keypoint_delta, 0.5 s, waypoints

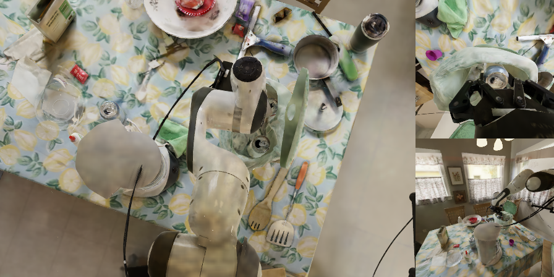R 141 1345 285, 12 99 -7, 37 2 93, 66. Camera 1544, 1 99 14, 100 -1 0

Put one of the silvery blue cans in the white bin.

R505567500500500505497500496
